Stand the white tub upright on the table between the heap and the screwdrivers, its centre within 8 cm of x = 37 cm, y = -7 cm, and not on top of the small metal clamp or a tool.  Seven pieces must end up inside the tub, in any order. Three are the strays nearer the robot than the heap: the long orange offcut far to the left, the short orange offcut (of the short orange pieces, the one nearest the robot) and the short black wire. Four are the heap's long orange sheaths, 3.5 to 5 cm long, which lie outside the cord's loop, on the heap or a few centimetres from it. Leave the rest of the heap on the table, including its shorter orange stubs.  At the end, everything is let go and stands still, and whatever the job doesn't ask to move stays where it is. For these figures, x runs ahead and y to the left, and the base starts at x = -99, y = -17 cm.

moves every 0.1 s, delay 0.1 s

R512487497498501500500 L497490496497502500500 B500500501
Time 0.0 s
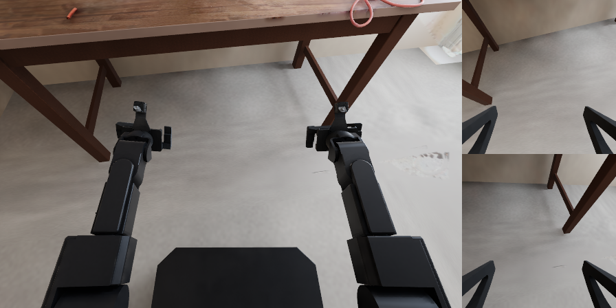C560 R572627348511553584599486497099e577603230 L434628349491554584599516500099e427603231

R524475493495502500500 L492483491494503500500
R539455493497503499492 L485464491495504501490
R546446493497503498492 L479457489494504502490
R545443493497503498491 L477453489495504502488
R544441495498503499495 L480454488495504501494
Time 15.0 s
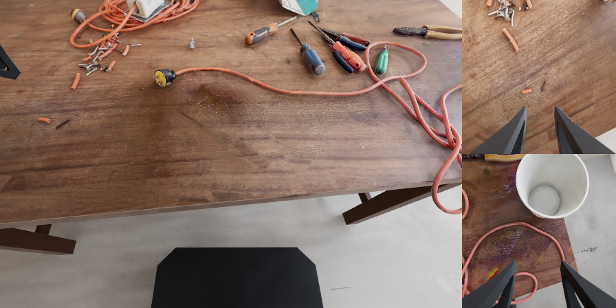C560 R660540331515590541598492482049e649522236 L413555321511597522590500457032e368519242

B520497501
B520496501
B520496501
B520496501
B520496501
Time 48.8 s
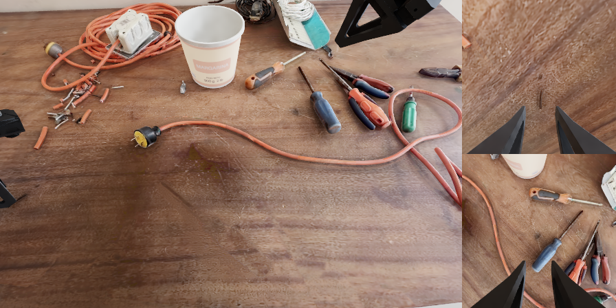C560 R539543324469591528567500574028e626495278 L410580279500600501577501436034e365510217

L502507501
L501509498
L501511498
L501510497
L502509497
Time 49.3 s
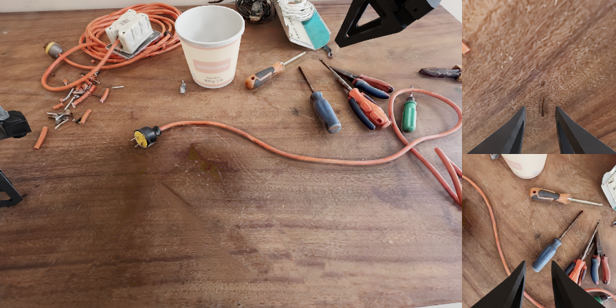C560 R539543324469591528567500574028e626495278 L410582280500600502577501436034e365510219

L501510497
L501511496
L501511497
L501511498
L502511497
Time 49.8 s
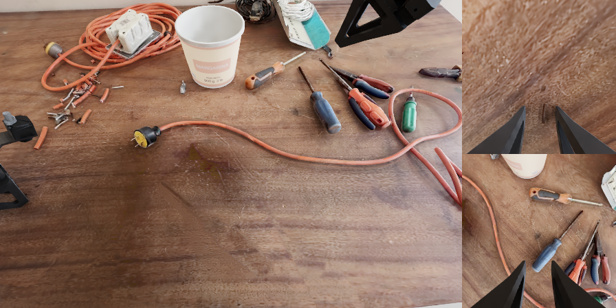C560 R539543324469591528567500574028e626495278 L410584280500600502577501436034e365509220

L500500500500500500500
L500500500
L500499500
hold
L501500499500500500465
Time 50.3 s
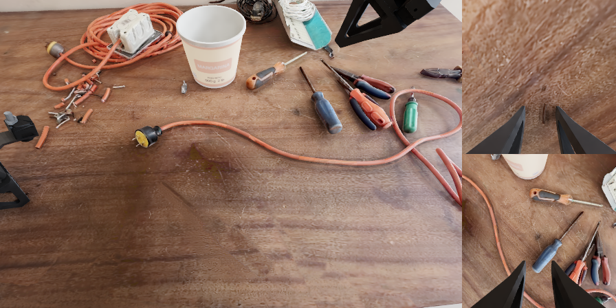C560 R539543324469591528567500574028e626495278 L410585280500600503576502436035e365509221

L501501499500500500465
L501501499499500500479
hold
hold
hold
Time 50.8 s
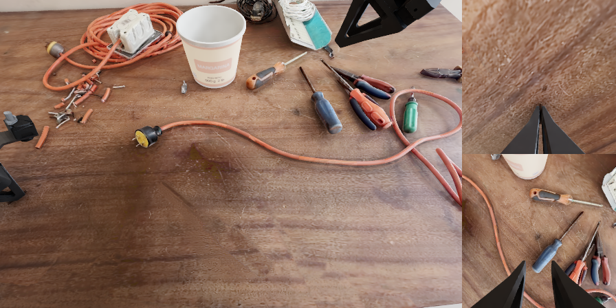C560 R539543324469591528567500574028e626495278 L410585280500600503577502436003e365509220

L501482500
L501465500
L501470507505501499498
L503487504504501499498
L503498499
L504498499
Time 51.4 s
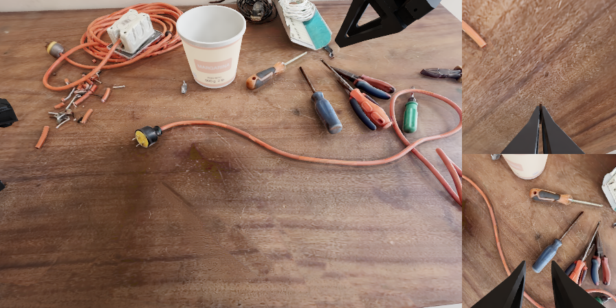C560 R539543324469591528567500574028e626495278 L409577281499600501577502436003e365510217

L504498499
L504498499
L503498499
L501498500
hold
hold
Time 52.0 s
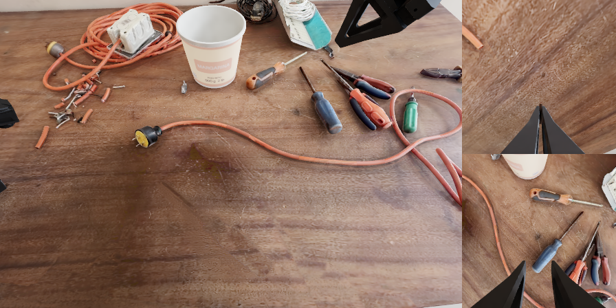C560 R539543324469591528567500574028e626495278 L410576280500600502577502436003e365510218

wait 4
L509496509501499499498
L518492518
L526488525502501500498
L529488525502501500498
L528488523502501499498
L527489523502501499498
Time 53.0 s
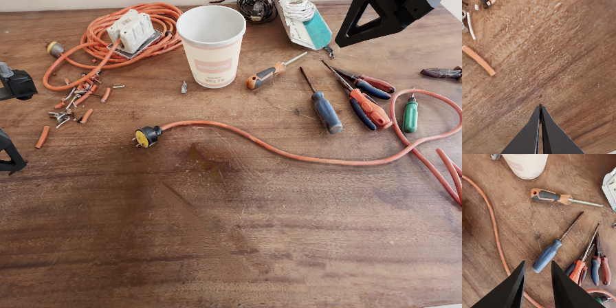C560 R539543324469591528567500574028e626495278 L419572289501600504580501441003e365508231

L526488525502501499498
L527489525502501499498
L525488527503499500498
L525489526502499499498
L525488527502499499498
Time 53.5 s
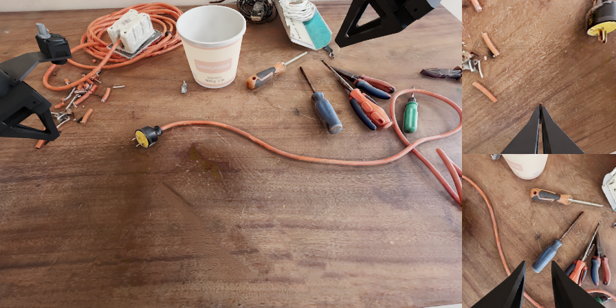C560 R539543324469591528567500574028e626495278 L431566299503600506581501442003e369503249

L522488529502498500498
L523488530503498499498
L524488531503497499498e520482535
L523488530502497499498e522479533
L521489530502498501498
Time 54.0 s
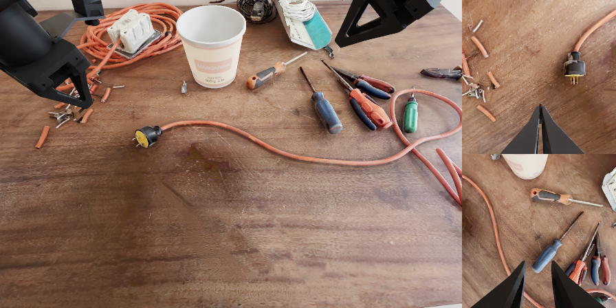C560 R539543324469591528567500574028e626495278 L444560311506599510583500445003e376498266

L520494528501497500498
L522493528501497500498
L524490529501497500498e526484528
L525489529502497499498e527482526
L521488531503496500498
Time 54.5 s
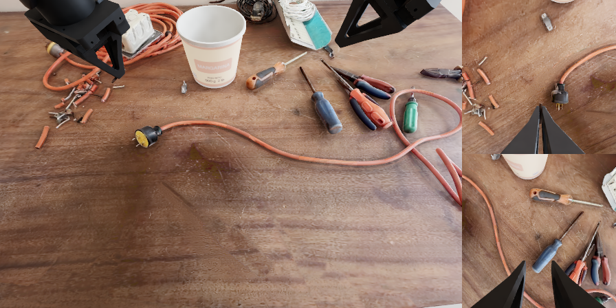C560 R539543324469591528567500574028e626495278 L456555322508599512585500447003e387491279

L520492529501496500498
L523493530501496500498
L526492530502496499498
L526494530502497499498
L525495530502497499498e529491520
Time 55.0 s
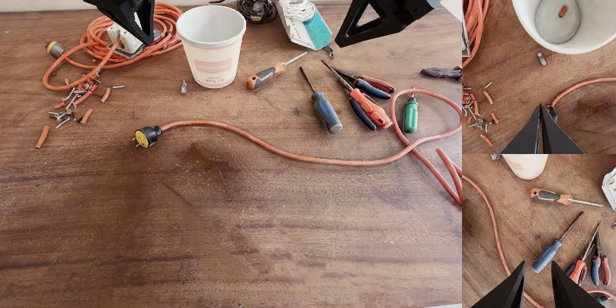C560 R539543324469591528567500574028e626495278 L468549334507598516587502451003e399486289

L525498530501496499498e531493520
L523499531501496500498
L523500531502496500498
L523503531502495499498
L526506530501496499498
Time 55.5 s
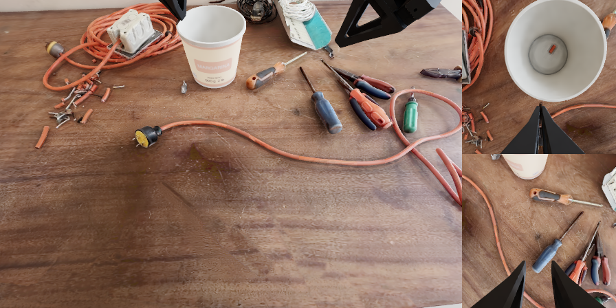C560 R539543324469591528567500574028e626495278 L480546347509598520589501455003e412484298

L526509529500496499498
L524517527501496499498
L522522525501497499498
L514534518
L508538514
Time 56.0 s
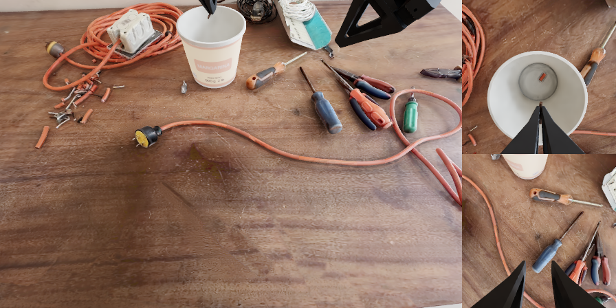C560 R539543324469591528567500574028e626495278 L492551358510597523591500459003e424487305

L502540507
L499536504
L498531502
L498527503
L499525503
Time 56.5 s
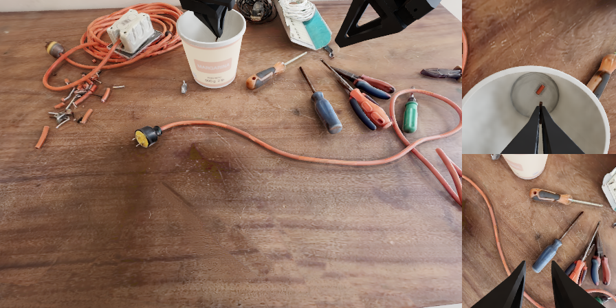C560 R539543324469591528567500574028e626495278 L494563360511597523591499459003e427495309

L499523502
L499519501
L498517502
L498518502
L498520502
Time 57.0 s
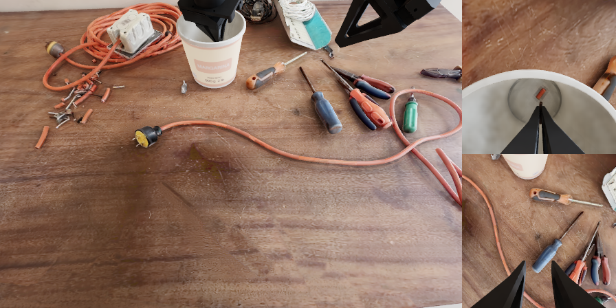C560 R539543324469591528567500574028e626495278 L494567360511597523591499459003e427498310

L498520501
L499517502
L499514502500499502515e503512504
L499512502500499502515e503511503
L501511499498499500512
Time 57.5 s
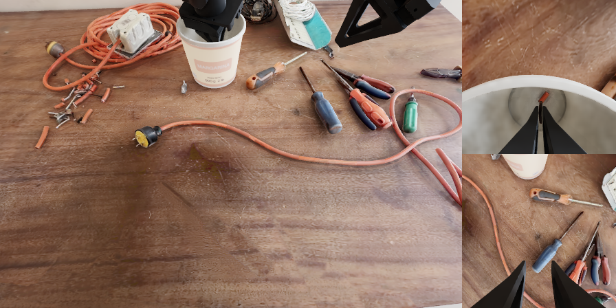C560 R539543324469591528567500574028e626495278 L493571361510597524591501459010e427500310

L501507501
L501506501
L501506501
L502504500
hold
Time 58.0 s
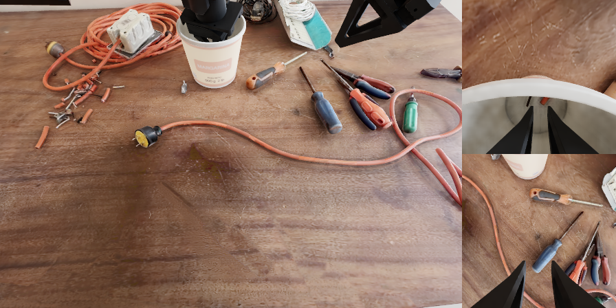C560 R539543324469591528567500574028e626495278 L493573361510597522592500460016e428502311

hold
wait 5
L500482500
L500464500
L496445499
L493433497
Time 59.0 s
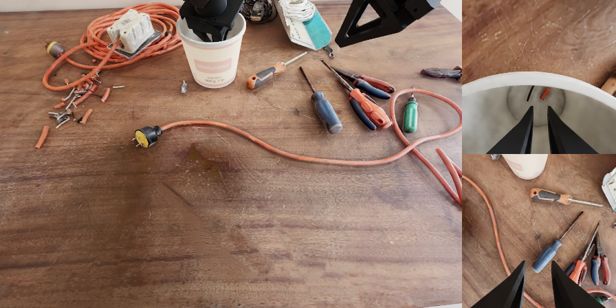C560 R539543324469591528567500574028e626495278 L493568360508598520592500460016e427500310

L483450488501499500500
L474470480
L482488483e478492488
L481495480499501500500
L478495476499500500500
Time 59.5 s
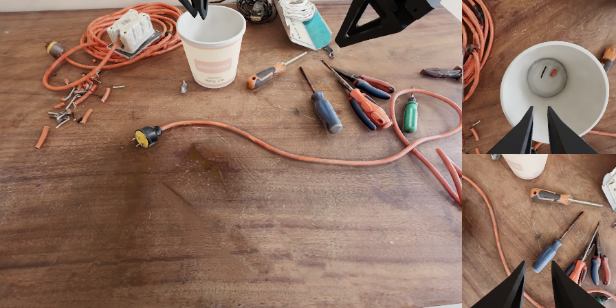C560 R539543324469591528567500574028e626495278 L485552356508597521593500463016e419489304

L470496472499500501500
L467495474499499501505
L469498471499500501505
L469502470498500501500
L468505470497500502500
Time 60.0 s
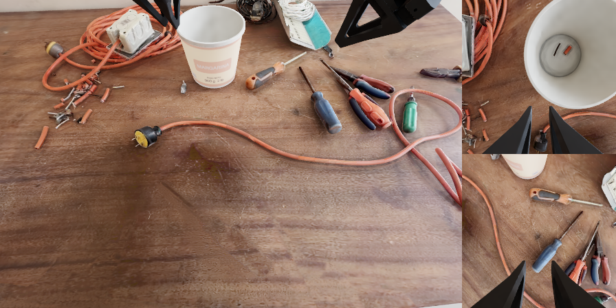C560 R539543324469591528567500574028e626495278 L472551346507598520594500466020e406489296

L469506471498500502500
L470506471498500501500
L469506471498499501500
L468506472498499502500e475496472
L469507471498500502500
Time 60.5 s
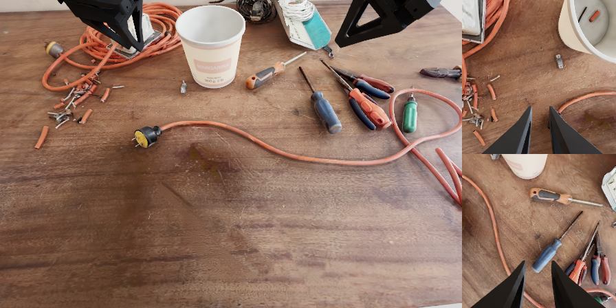C560 R539543324469591528567500574028e626495278 L457554335506598517595500469020e393490286

L469507472499499501500
L469508471498499501500
L470507471
L471506471498499501506
L471507470498499501506
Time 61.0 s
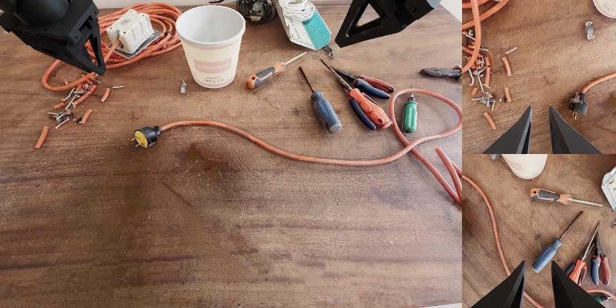C560 R539543324469591528567500574028e626495278 L442558324504599515596500472021e382492272

L471508472498499501500
L472508471
L471507472498499500500
L472507471498498500500
L472507472498498500500
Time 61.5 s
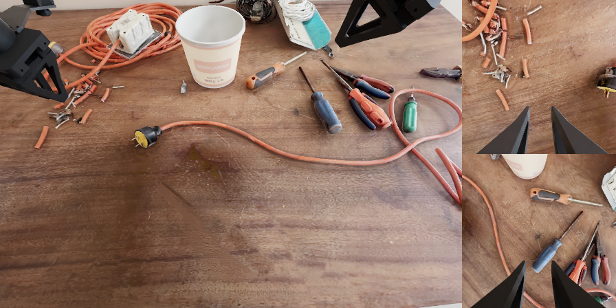C560 R539543324469591528567500574028e626495278 L427562313502599512597501475025e372497256

L474508471
L473508472498498500500
L474508471498498500500
L475508473498499499500
L475508473
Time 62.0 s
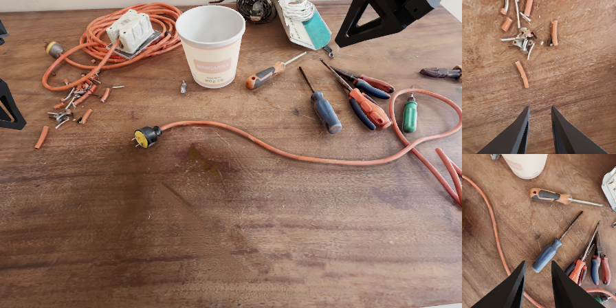C560 R539543324469591528567500574028e626495278 L412566302501600509597502477025e366504237

L473508475499497499505
L472508475498496499505
L471508476498496500500
L470507478499496500500
L471507478499496499500e505504463
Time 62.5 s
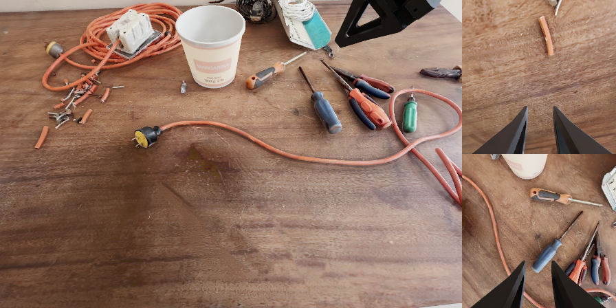C560 R539543324469591528567500574028e626495278 L399570290500600506598501478029e365512217

L469507479500495499500e506499465
L468510475497496500500
L469507476499495499500
L468506477499495500500
L468508475498496500505e508488476
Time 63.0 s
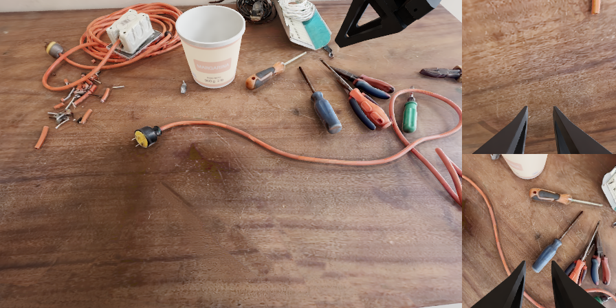C560 R539543324469591528567500574028e626495278 L385573280500600504598501481029e367513202

L468509476498496500505e508482480
L470509475496495500500
L480503485500495499500
L484502488500497499500
L486503487e504484494
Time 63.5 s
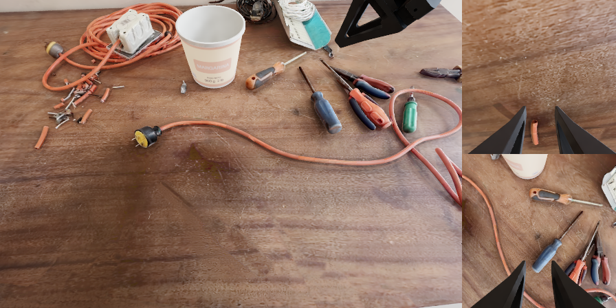C560 R539543324469591528567500574028e626495278 L373577271499600501599501484032e370509194

L485504487500497500500e504480496
L486503484497496500500
L490500490
L492500494
L493501492e503488498
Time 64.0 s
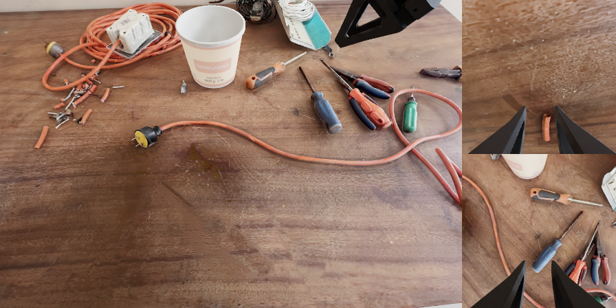C560 R539543324469591528567500574028e626495278 L367578267499600500599501486032e371504193

L493501492e503486499
L492501489
L493500493
L496500494
L498500494
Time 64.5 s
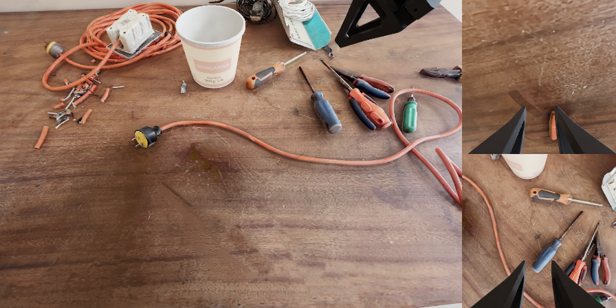C560 R539543324469591528567500574028e626495278 L365579266499600501599501486032e372501193

L499500495e502492500
L499500495e502492500
L500499495
L500498498
L500499498
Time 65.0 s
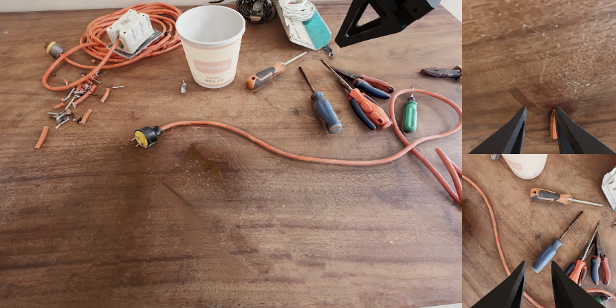C560 R539543324469591528567500574028e626495278 L364580265499600500599501487032e372499193

hold
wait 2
L503500490
L506500482
L508500478
L513503482
